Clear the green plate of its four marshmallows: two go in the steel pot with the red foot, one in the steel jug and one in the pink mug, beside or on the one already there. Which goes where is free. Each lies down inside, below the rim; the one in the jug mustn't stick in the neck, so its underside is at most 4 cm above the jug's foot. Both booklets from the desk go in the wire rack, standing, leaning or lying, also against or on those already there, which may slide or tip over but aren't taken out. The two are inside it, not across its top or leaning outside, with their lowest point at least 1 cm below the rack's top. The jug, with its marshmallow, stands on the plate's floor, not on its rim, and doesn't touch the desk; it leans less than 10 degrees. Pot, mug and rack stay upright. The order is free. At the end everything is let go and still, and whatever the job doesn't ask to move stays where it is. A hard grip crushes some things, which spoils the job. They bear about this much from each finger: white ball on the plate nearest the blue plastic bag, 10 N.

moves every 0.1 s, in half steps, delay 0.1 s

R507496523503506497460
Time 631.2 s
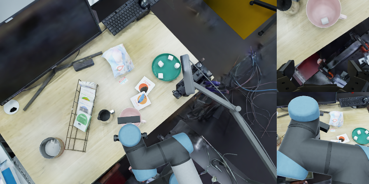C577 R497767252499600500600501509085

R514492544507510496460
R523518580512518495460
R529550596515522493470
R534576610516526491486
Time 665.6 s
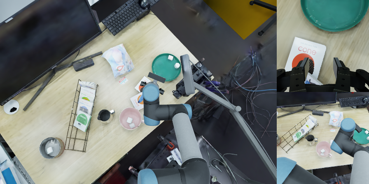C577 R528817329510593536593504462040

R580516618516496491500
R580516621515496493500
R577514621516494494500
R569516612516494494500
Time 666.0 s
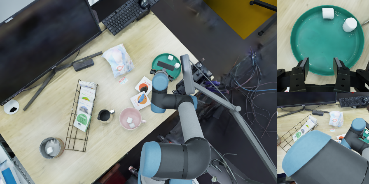C577 R542820350514588545594503465040

R561518603513494494500
R546524579509496495500
R536528564506498498500
R517520533
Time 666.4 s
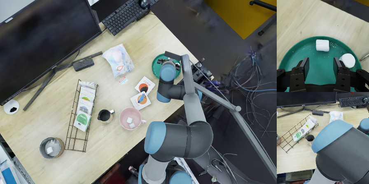C577 R552824367515584552595503468040

R507510515
hold
hold
R503518513
R506538526
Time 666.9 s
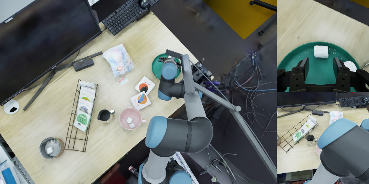C577 R554826370515583553595503468040

R510550533
R509548529
R507534520
R506526516
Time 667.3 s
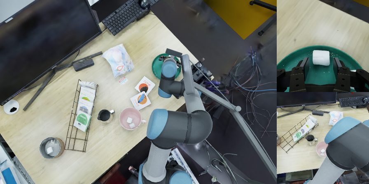C577 R555835376515583553595503468040

R504512507
R501506504
hold
hold
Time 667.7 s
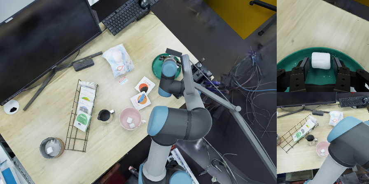C577 R555836377515583553595503468040

R501500502500500500482
R501500502500500500482
R500500500500500500483
hold
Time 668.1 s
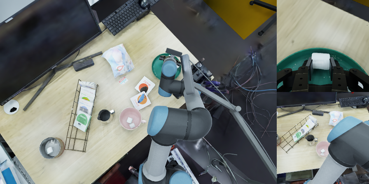C577 R556836377515583553595503468024

R495472488
R490446479
R454436450498502501500
R423448429
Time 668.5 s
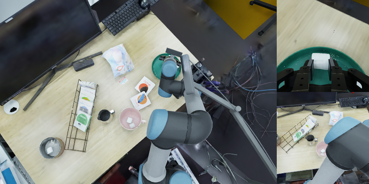C577 R554831374515584553595503468023

R413464422500502503500
R427472436
R459484464
R481488484
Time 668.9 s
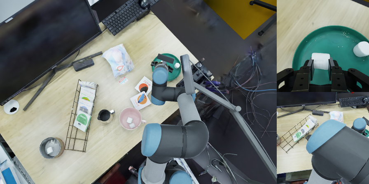C577 R541825362515584552594504467023

R499494498
R499494498
R500494500
R500494500
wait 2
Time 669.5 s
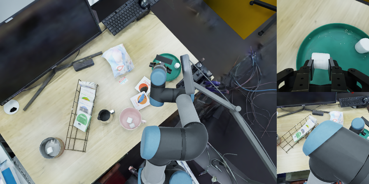C577 R540824361515584552594504467023

R472492477498502501500
R446486452
R411478423500504503500
R400476414500504503500
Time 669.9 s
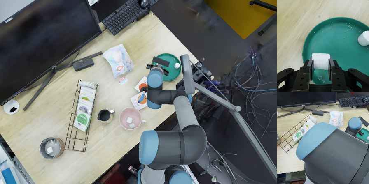C577 R532822354515584552594504466023

R388476406498506504500
R388476406497504503500
R387476407497506503500
R388476409497504503500
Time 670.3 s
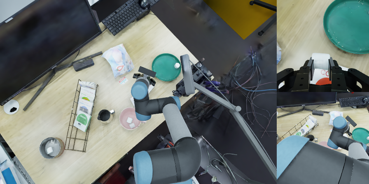C577 R514818340515585551593506463023

R388476409497506503500
R388476409495506504500
R387476410495508504500
R385474411494506505500
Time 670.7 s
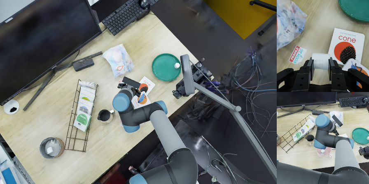C577 R494814323515587548591507460023

R386472413493506504500
R385470414493506504500
R385470417493508504500
R383470416493508504500
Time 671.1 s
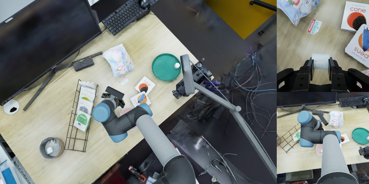C577 R473810307515589543589507456023

R385470417490510503500
R385472417490510503500
R383476418490510503500
R382480417490508503500
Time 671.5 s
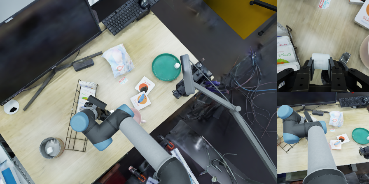C577 R452804292515592537586506450023

R382484414488508505500
R382488414487508503500
R383494413487508503500
R383498413488508502500
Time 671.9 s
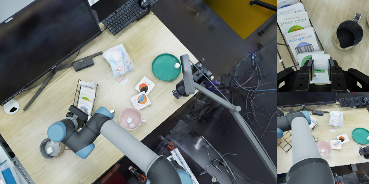C577 R431800276514594530584504445023

R385506411488508502500
R384510410488508502500
R385522409487508500500
R388530406487506500500
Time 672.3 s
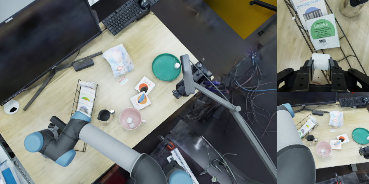C577 R411800260514596522581502441023

R398538414489506499500
R407538422489504499500
R429542442492504499500
R447546456494502500500
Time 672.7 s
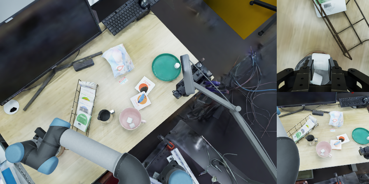C577 R393805245515598515579498438023

R476534478
R488518492
R497506500
R497504500
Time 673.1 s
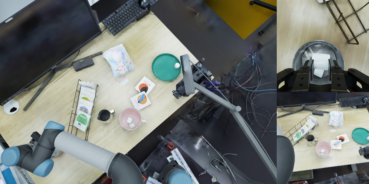C577 R388810241515598514578497438023

R498506501
R500506500
R500504500
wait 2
R498518504494498505500
R495534507491496511500
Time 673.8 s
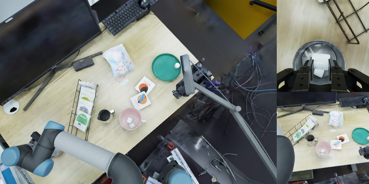C577 R388810241515598513578497438023

R495560507492496509500
R498570504
R501568502
R503556500
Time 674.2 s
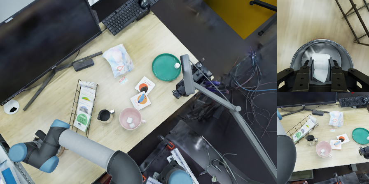C577 R387821242510599510579498439023

R503530500
R503514500
hold
hold
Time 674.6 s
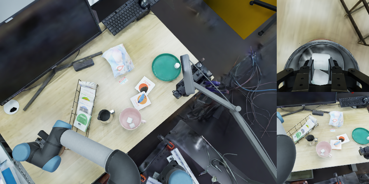C577 R387826242510599510579498439023

R500500500500500500518
R500500500500500500518
R500470500500500500517
R500440500500500500505
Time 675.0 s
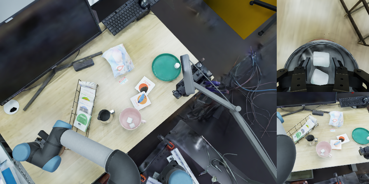C577 R388826242510599510579498439038

R520406514502504499500
R542392530503506497500
R578408554508510494500
R601434569509512492500
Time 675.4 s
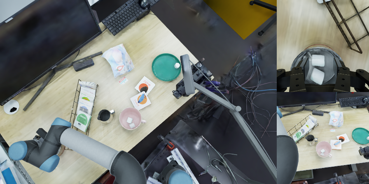C577 R393812245513599510578497437040

R617460579511514491500
R620464579512512492500
R621476581512510492500
R623482582512510492500
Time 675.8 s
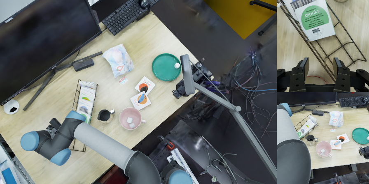C577 R413805259519597515573496431040

R621492583512508492500
R621496581512506492500
R623504582512504492500
R623506582512504492500
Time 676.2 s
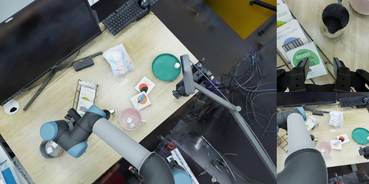C577 R435805273525594521569497428040

R621512583512502492500
R620514582512502492500
R620518582512502492500
R620520582513502494500
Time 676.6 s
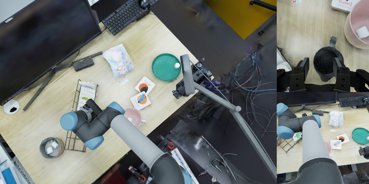C577 R457808288531591527568499427040

R620522582513500494500
R620524582513498494500
R620522582512498492500
R618522580512500492500
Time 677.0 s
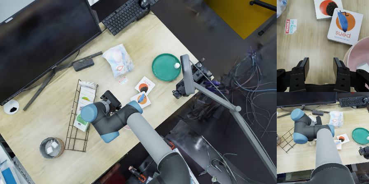C577 R481814305535587535568501427040

R620520582509500492500
R620524582509500492500
R621522583508500494500
R623522582508500494500
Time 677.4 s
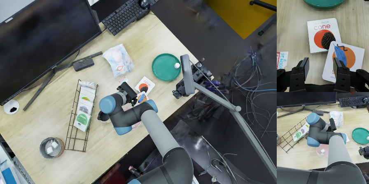C577 R503818319539583540568503427040

R621518583505500493500
R621516583503500495500
R621512586500502494500
R622508588
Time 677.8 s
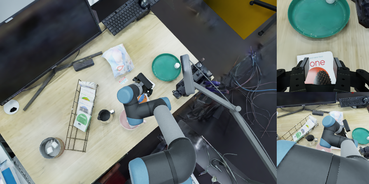C577 R522821333542581541568502427040

R621504589499502496500
R619502587499502496500
R610504582496502495500
R600506577
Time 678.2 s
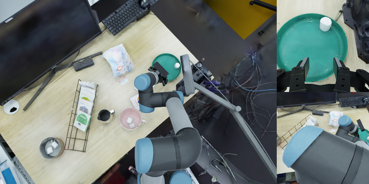C577 R544822348545580540567499426040

R579512562
R563518549499500498500
R532514525
R512506514
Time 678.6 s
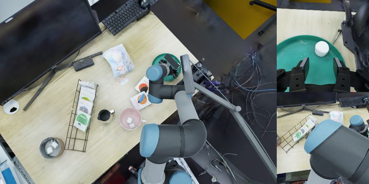C577 R559825359546580538567497426040

R500498503
R500496503
R500496503
R500496503
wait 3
R509516511501504502500
R518536518503506503500
R525550523503506503500
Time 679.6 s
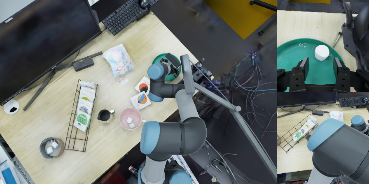C577 R560827360546580538566497425040

R525548520
R520536514
R515526511
R507514505
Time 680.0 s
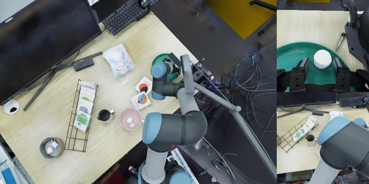C577 R564834363546580538565499424040

R504508502
R502504499
R502504499
R502504499
R502504499
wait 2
R500504500501500502483
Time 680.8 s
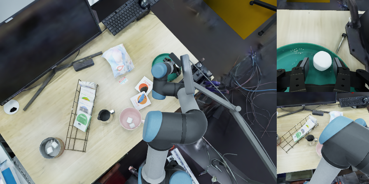C577 R564835364546580538565499424040

R501504502501500502483
R500504500500500500483
hold
R489470491500502500500
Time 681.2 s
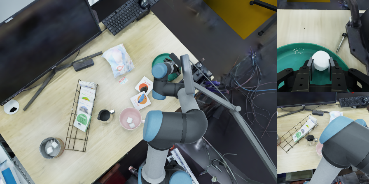C577 R564835364546580538565499424023

R479440481
R447432450506508510500
R421446426513512518500
R417466421515514521500
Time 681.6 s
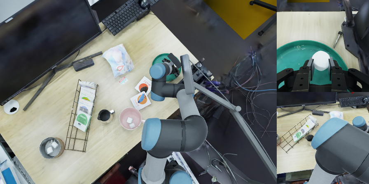C577 R559828358544581538562503422023

R429474435514512517500
R460486466508506509500
R481490484505502503500
R498492501
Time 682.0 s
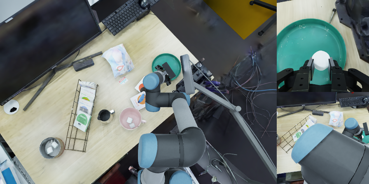C577 R548824348539582541557514419023

R498494501
R498494501
R498494501
R500496500
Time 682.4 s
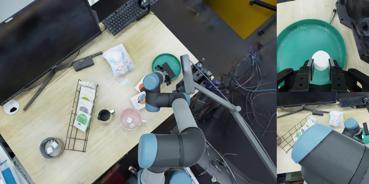C577 R548824348539582542557514419023

hold
hold
R476492478505504506500
R453488454509508513500
R419482427511512519500
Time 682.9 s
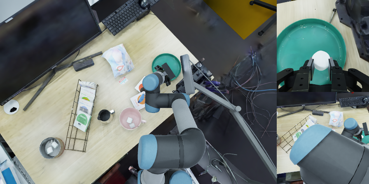C577 R546823346538582542555517418023

R405480416509514523500
R392478411505514525500
R391476412498512525500
R387476417490508525500
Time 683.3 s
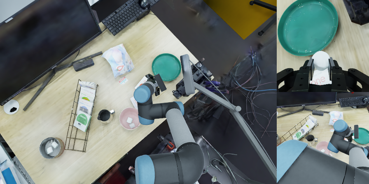C577 R529819331530585544545528415023

R386474421484506524500
R382474427478504524500
R383472431474502522500
R383472434470500523500
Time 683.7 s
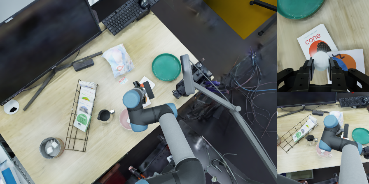C577 R508815317518593533538525411023

R383472434470500523500
R383474431471502522500
R381476428474504519500
R383480424477506517500
